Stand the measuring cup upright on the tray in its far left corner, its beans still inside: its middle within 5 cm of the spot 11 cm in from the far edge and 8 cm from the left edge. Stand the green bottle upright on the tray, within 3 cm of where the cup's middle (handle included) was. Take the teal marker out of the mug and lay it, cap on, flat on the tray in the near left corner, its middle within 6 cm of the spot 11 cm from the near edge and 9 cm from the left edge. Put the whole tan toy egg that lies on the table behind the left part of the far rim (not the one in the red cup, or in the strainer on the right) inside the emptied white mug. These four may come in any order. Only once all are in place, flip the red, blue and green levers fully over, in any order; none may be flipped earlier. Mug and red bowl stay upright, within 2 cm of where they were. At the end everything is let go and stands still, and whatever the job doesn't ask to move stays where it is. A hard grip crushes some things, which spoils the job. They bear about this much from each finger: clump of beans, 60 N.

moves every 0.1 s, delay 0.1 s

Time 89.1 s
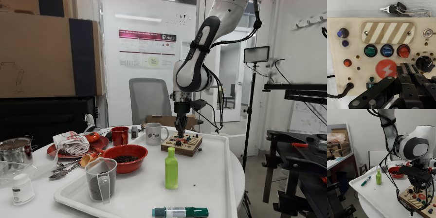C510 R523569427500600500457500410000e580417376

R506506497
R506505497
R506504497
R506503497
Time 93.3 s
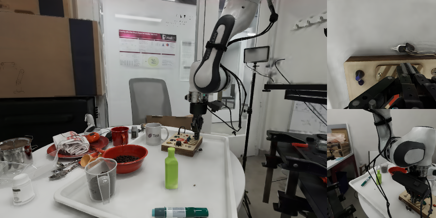C510 R541569425500600499454499411000e587412378

R485505513
R485506511
R486507511
R486507511
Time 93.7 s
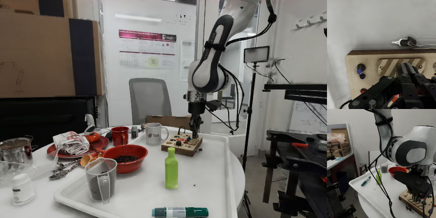C510 R539569426499600500454500411000e586412378

R486506511
R486506510
R486505510
R487506509
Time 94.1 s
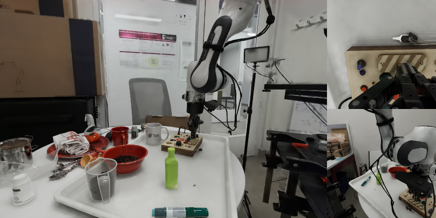C510 R537569427499600500454500411000e586413378

R489506508
R490506507
R491506507
R491506507
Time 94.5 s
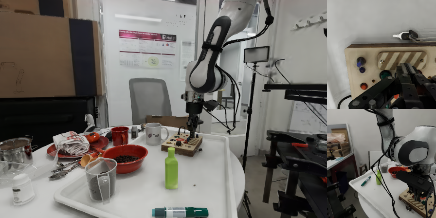C510 R536569428499600500455500411000e585414378

R491505507
R492505506
R495504505
R499503503
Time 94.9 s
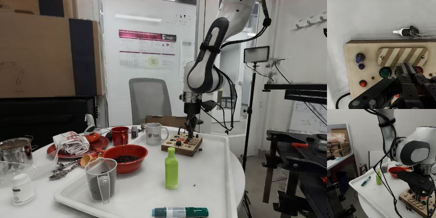C510 R534570429500600500455500411000e585415379

R500501503
hold
R501498500
R502498499
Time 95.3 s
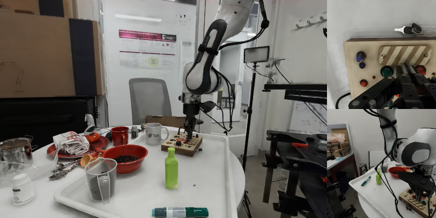C510 R534571430500600500455500411000e584416379

R502498498
R502498498
R501499498
R501499498
R501499498
R502499498
R502499498
R502498499
R501498499
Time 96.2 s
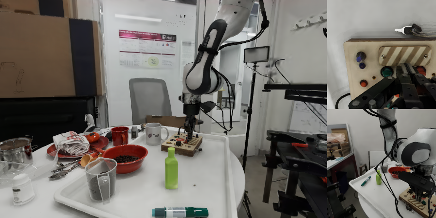C510 R534571430500600500455500411000e584416379

R501498500
R500498500
R500498500
R509495496
R519493492
R523494495
R523495500
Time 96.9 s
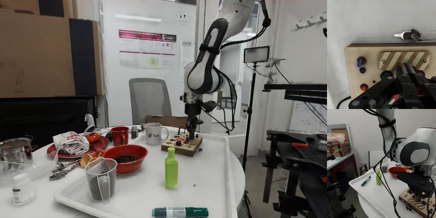C510 R538570428501600500455500411000e585414379

R519497512
R515499521
R510501522
R501503518
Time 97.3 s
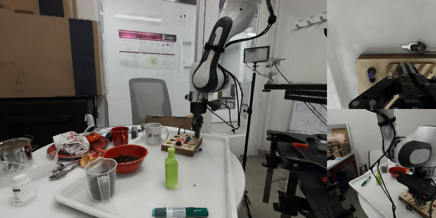C510 R543569430502600500455500411000e587413379

R491504514
R484505509
R481506507
R483508505
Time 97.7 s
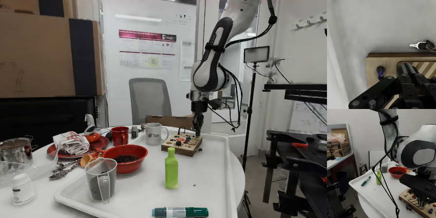C510 R543568434500600501455501411000e588413380

R485509505
R486510505
R486510506
R486510506
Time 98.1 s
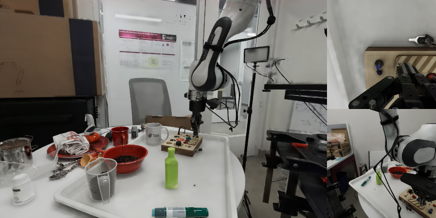C510 R541568434500600501456501410000e587413379

R486510506
R487510506
R488510505
R490510505
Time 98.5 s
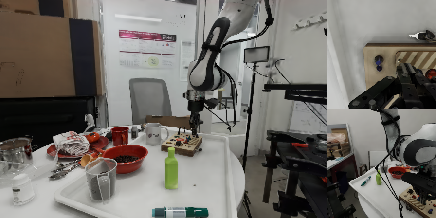C510 R539568435500600501456501410000e587414380

R491510504
R492510504
R492510503
R492510503
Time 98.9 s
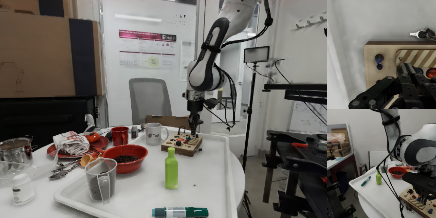C510 R539568435500600501456501410000e586415380

R493509503
R495507502
R498504502
hold
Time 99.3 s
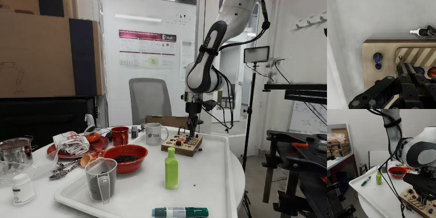C510 R537570436500600500456500410000e586416381

R500498501
R501497500
R502498500
R502498499
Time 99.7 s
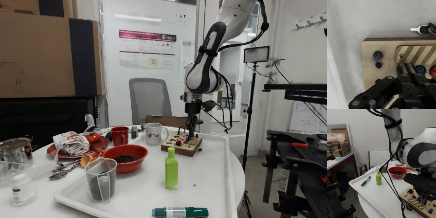C510 R537571436500600500455500411000e585417381

R502498499
R502498499
R502498498
R502498498
R502498498
R502498498
R502498498
R502498499
R502498499
R501498499
R501498500
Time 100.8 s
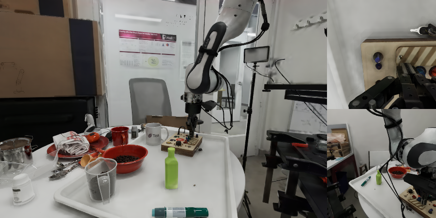C510 R537571436500600500455500411000e586417381

hold
hold
hold
hold
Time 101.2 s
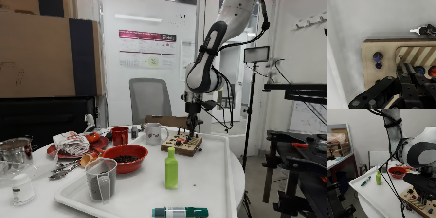C510 R537570436500600500455500411000e586416381

hold
R503490499500500500540
R506480498500500500540
R505469496500499500540
R503461494500499500540
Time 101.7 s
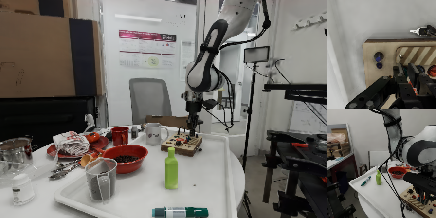C510 R538568436500600500455500411015e587415380

R494460492499499500540
R486462492499499500540
R478466492499500500533
R474470492500500500525
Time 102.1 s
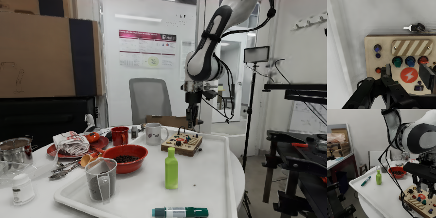C510 R536557435500600500456500410049e590408376

R471472493500501500516
R468473494500501500507
R475482497
R482490499
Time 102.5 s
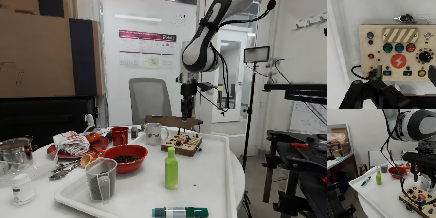C510 R528547432500600501457500410070e590404372

R490498501
R493502501
R493502501
R493502502
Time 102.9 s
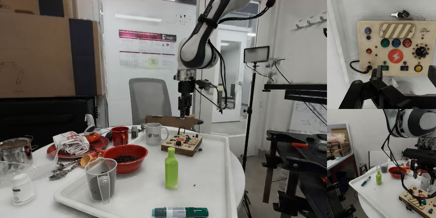C510 R528546432500600501457500410070e590403371

R493502502
R494503501
R496504502
R498505502
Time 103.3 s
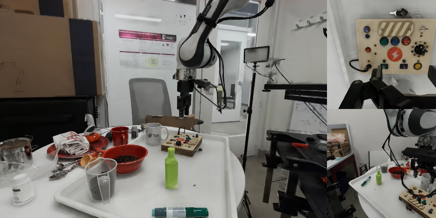C510 R526545432500600500456500410070e589403371

R499504502
R500503502
hold
hold
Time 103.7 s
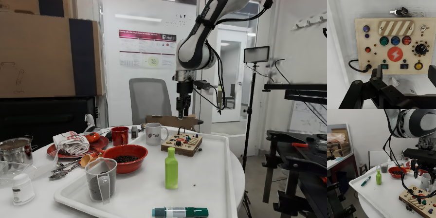C510 R526547433500600500456500410070e589404371

hold
hold
hold
hold
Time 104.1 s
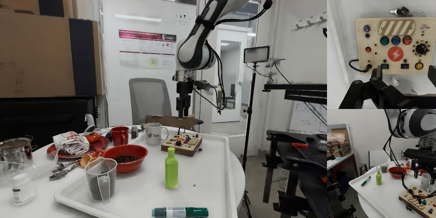C510 R526547433500600500456500410070e588404371

hold
hold
hold
hold
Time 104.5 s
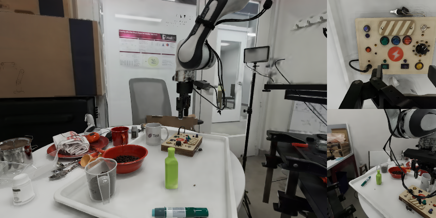C510 R526547433500600500456500410070e588404371

hold
hold
hold
hold
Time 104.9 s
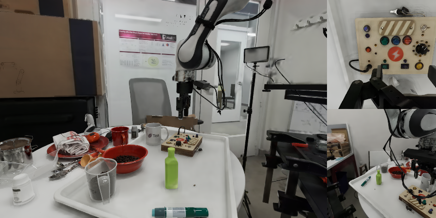C510 R526547433500600500456500410070e588404371

done
